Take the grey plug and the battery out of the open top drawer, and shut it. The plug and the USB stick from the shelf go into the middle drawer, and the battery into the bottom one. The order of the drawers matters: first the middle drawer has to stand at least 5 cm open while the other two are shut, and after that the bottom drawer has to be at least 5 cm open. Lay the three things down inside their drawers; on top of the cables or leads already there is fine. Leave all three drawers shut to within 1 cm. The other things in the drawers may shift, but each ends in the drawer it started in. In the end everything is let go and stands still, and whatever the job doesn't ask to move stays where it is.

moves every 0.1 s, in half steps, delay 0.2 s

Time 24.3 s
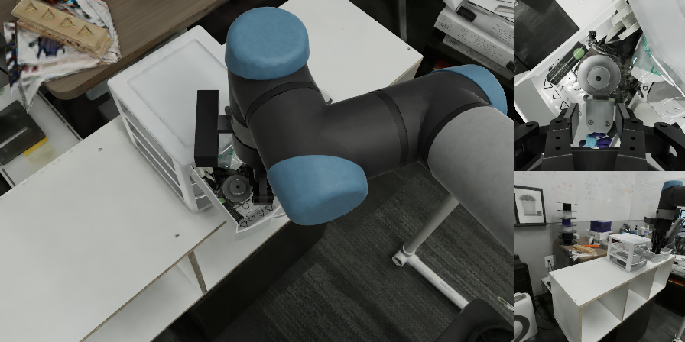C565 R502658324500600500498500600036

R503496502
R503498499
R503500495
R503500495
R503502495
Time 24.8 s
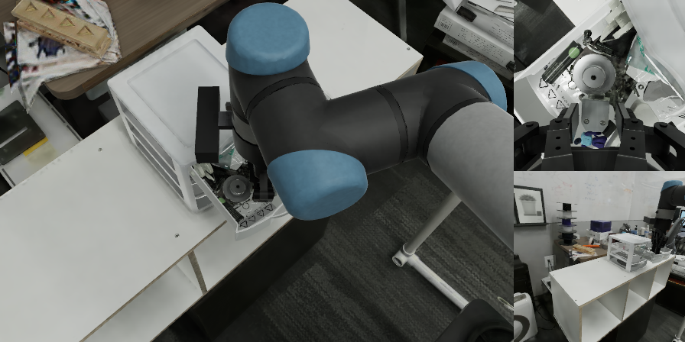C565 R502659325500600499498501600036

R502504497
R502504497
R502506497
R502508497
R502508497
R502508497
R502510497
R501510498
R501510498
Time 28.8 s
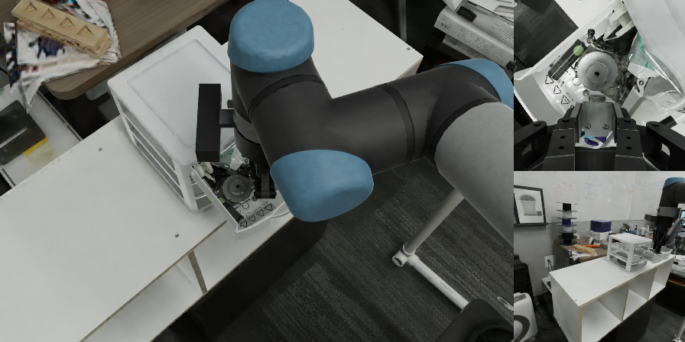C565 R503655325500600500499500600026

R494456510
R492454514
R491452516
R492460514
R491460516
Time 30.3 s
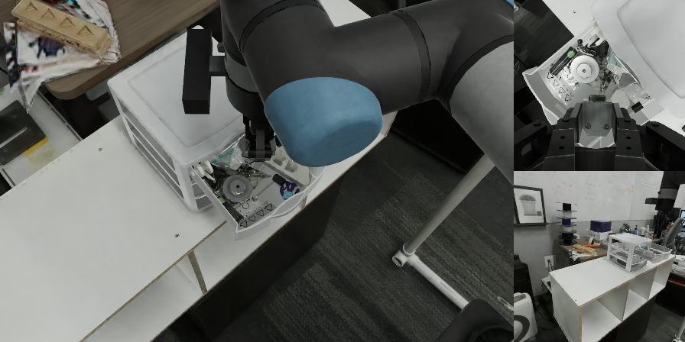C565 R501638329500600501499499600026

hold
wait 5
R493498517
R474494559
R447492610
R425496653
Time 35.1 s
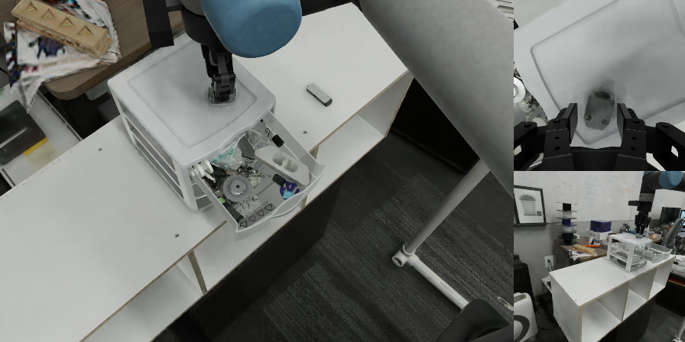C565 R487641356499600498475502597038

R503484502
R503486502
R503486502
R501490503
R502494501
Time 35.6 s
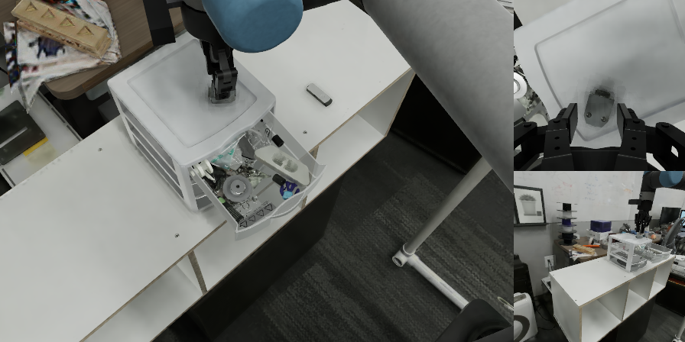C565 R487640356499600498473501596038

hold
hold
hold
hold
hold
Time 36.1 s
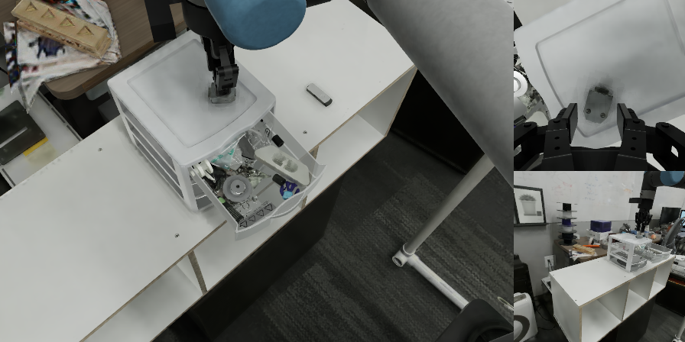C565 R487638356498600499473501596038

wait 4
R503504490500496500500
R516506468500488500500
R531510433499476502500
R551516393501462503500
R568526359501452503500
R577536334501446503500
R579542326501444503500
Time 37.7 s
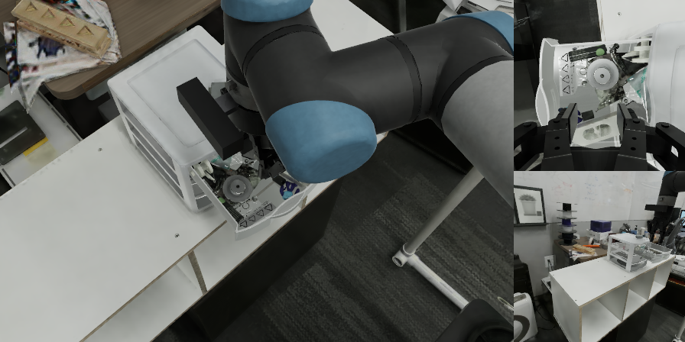C565 R501646326498600498441500581038

R505502487
R501500494
hold
hold
hold
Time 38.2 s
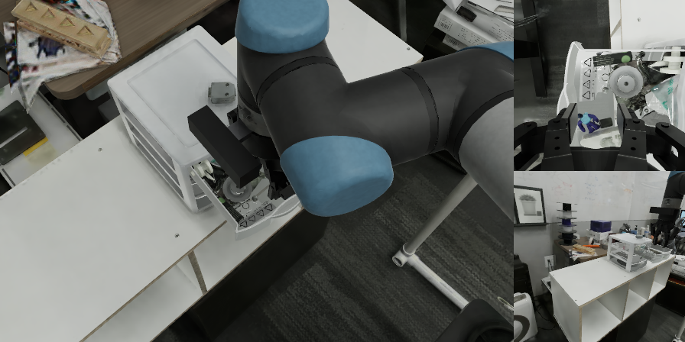C565 R503648321497600497437500578038

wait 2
R491506495501500498462
R484512488501500498462
R476516482501500498462
R469522478
R471522479500500500476
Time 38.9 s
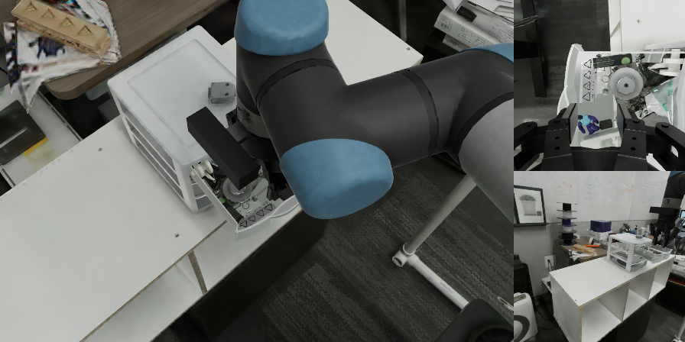C565 R502648320497600498437500578031

R469524478500500500491
R468526475
R466528474
R465530473
R468526475
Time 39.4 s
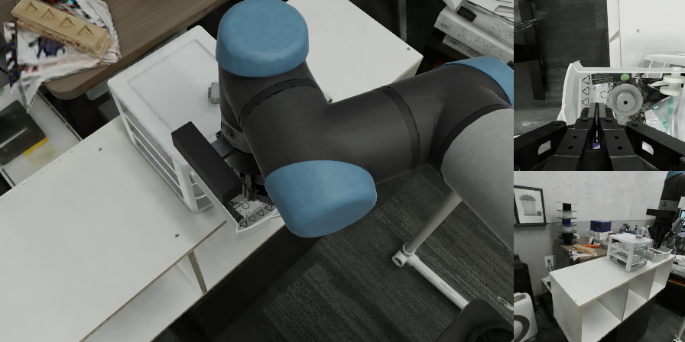C565 R498650317497600498438499578001

R476530482
R483534486
R489538491
R494542494
R496544495
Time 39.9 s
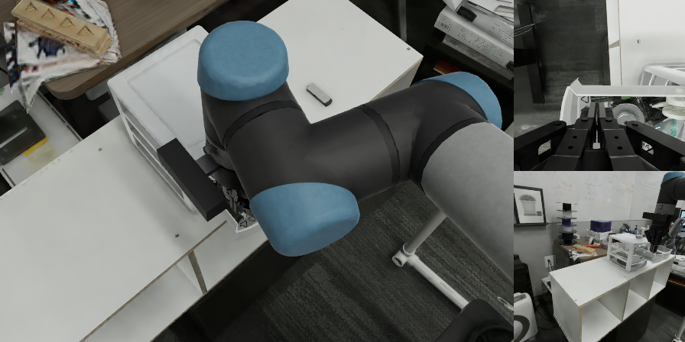C565 R495654314497600499438499578001

R497544496
R497536496
R497526496
R497518498
R497512498
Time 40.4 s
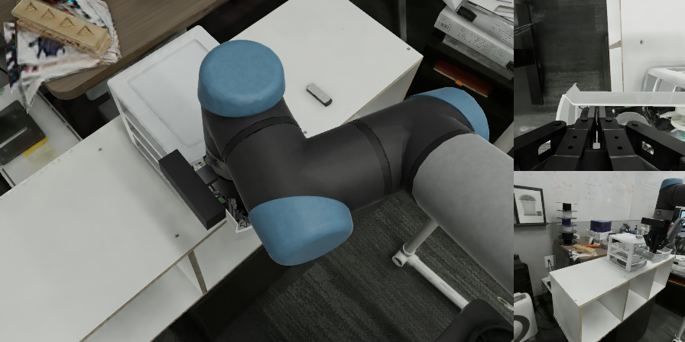C565 R494659314497600499438499578001

R497506498
R497504496
R503504499
R507504504
R512504507
R516504512
R520504513
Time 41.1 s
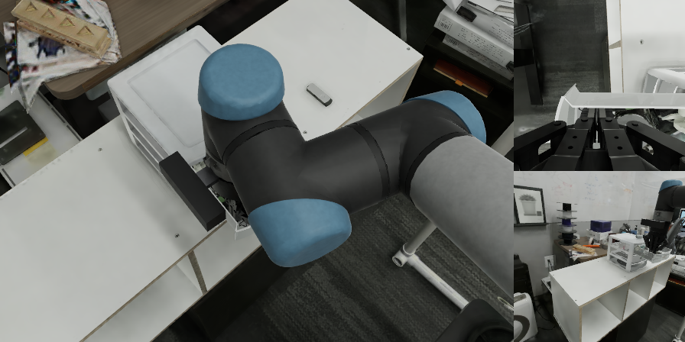C565 R494660314497600499438499578001

R522504514
R522504514
R522504514
R517504510
R514504508
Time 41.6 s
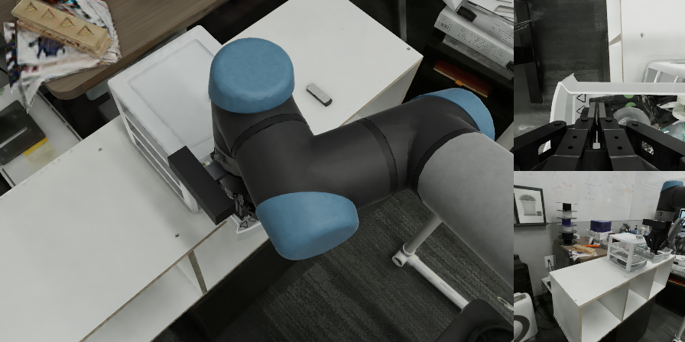C565 R497660316497600499437499578001

R509494505
R505484503
R496486495
R486486488
R476490482
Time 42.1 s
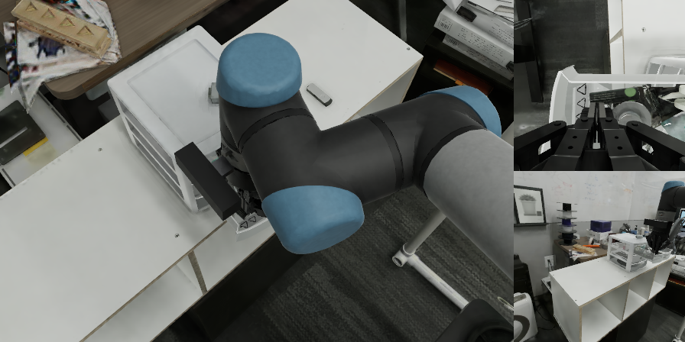C565 R498660317497600498437500578001

R470494476
R474496481
R482496487
R490504494
R496514500
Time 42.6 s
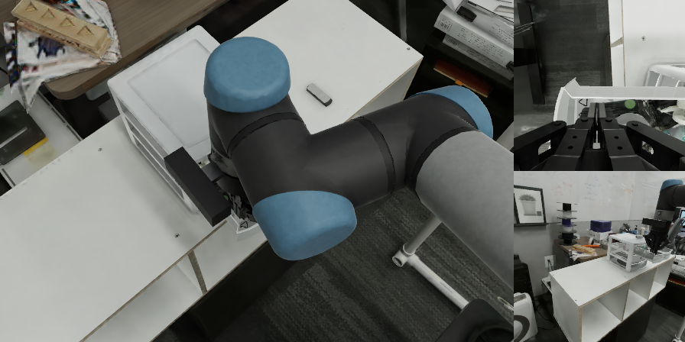C565 R495659314497600498438500578001

R499514502
R502514501
R503508502
R503502502
R510502506
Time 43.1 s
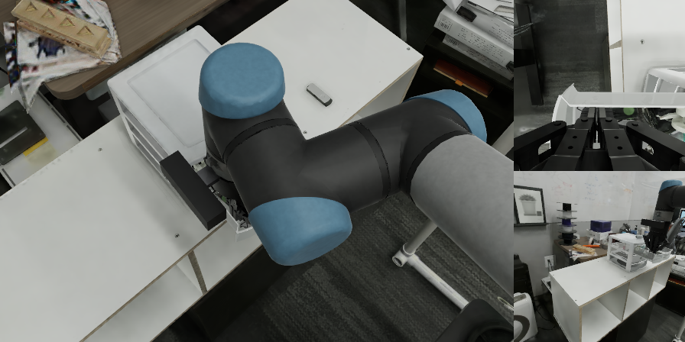C565 R494660314497600498438499578001

R516502509
R520502513
R523502515
R527502517
R526502519
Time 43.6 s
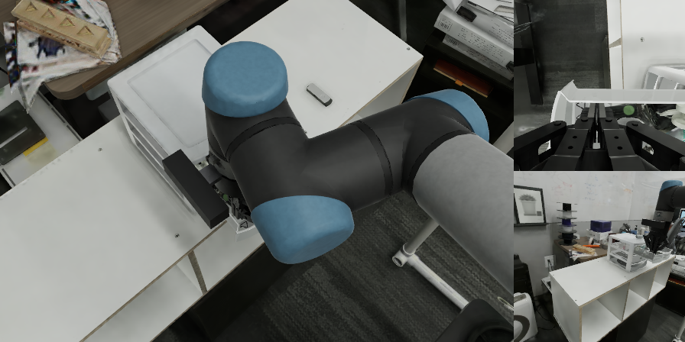C565 R495660315497600499437499578001

R528502520
R528502520
R522502517
R516502512
R511492509
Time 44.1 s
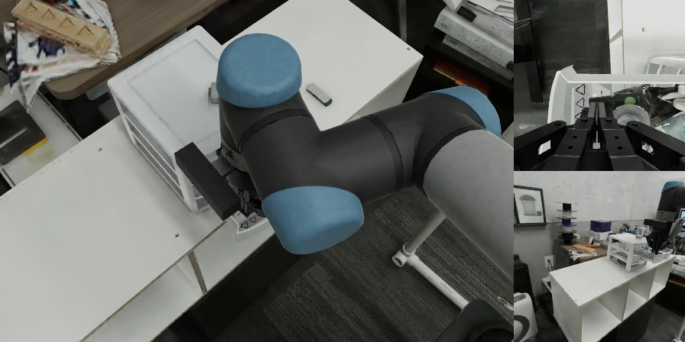C565 R498660317497600498437499578001

R508484507
R506472506498516499499
R504462505499532497499
R507464504499546497499
R507468504501554498499
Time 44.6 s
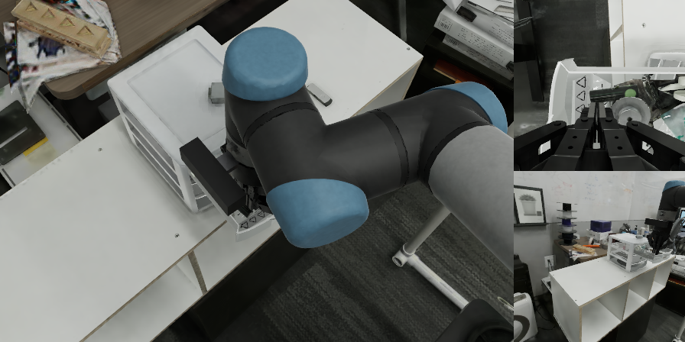C565 R500659318497600498439500579001

R508474502501560498499
R508480502501560498499
R510482503502562497499
R510482503502562497499
R511482504502562497499
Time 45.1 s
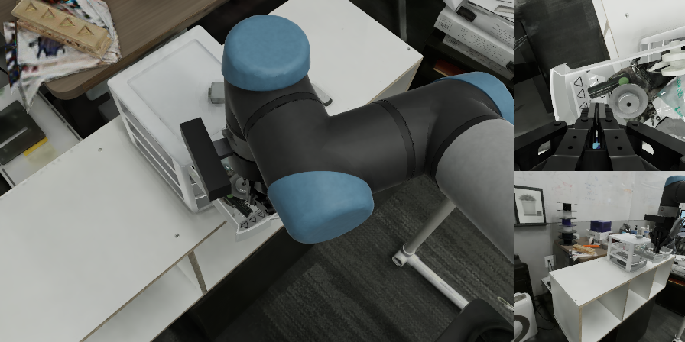C565 R500655318498600498462501593001

R510482503502562497499
R510482503501562498499
R510482503501562498499
R510482503501562498499
R510482503501562498499
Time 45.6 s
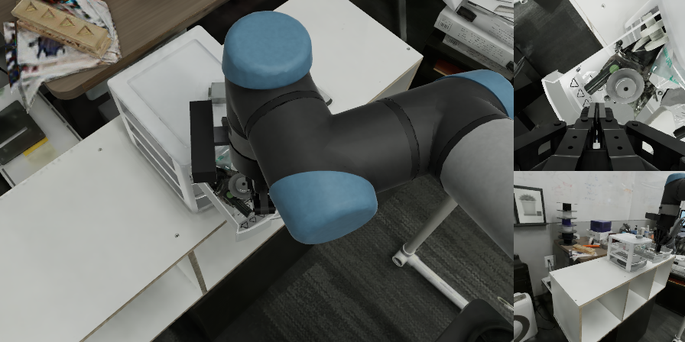C565 R501653318499600500494500600001

R510486503501548498499
R507488504501532498499
R505492503501518498499
R505494503501510498499
R505494503
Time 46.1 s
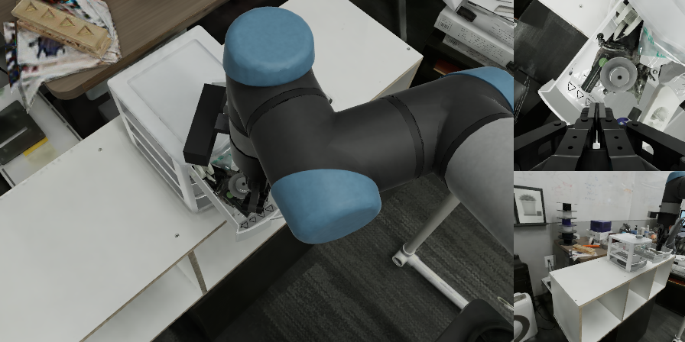C565 R502652318500600500521500598001

R503494504
R503494504
R501496503
hold
hold
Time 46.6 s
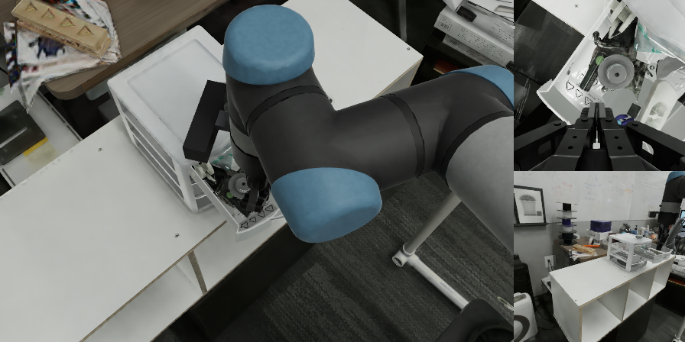C565 R502651318500600500524500597001

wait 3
R500502500499496502499
R500500500499490502499
R498500499499478502499
R497498498499464502499
R493496496499450502499
R490494497499438502499
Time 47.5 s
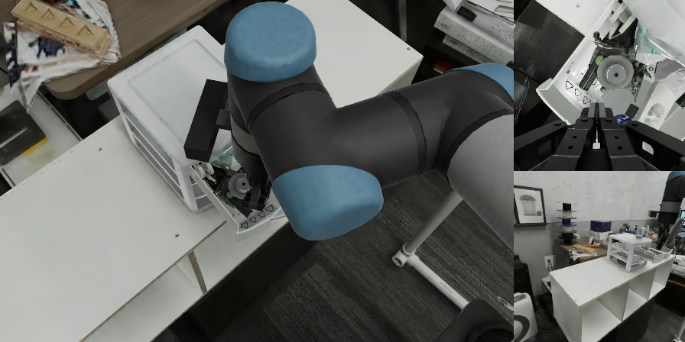C565 R502651318500600500520500598001

R490494497499428502499
R489492496499422502499
R487492495498418503499
R487492495498416503499
R485494494498418503499
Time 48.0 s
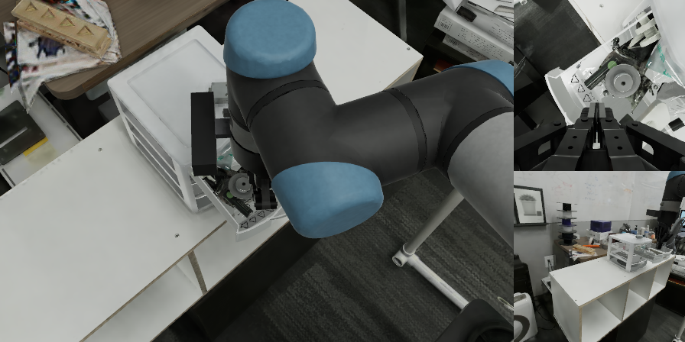C565 R502650318499600500488500599001

R487494495498424503499
R487496495499432502499
R489498496499444502499
R490500497499458502499
R493502496499472502499
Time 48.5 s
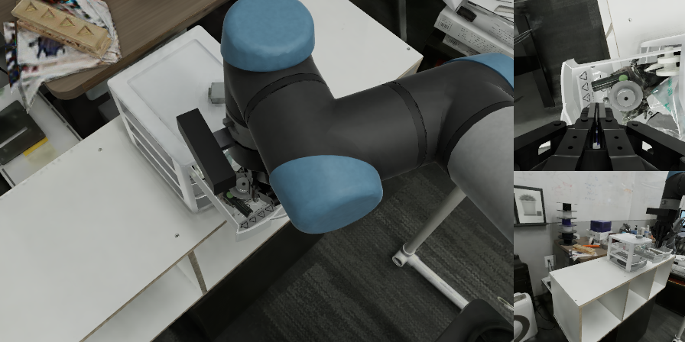C565 R500649318498600498449500586001

R493502496499484502499
R495504497500492500499
R495504497
R495504497
R497504498
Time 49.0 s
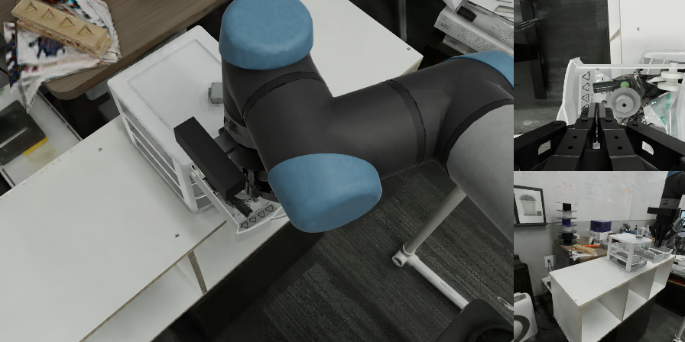C565 R500648318497600498438500578001

R498504499
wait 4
R496510495
R490520490
R485528487
R480534482
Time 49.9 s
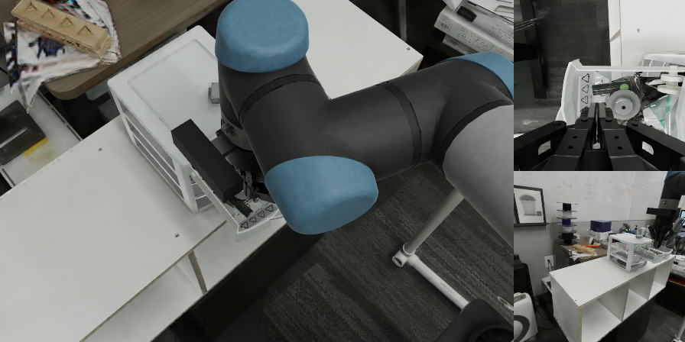C565 R499649317498600498437500578001

R483530486
R488532489
R492532493
R496536495
R498538499
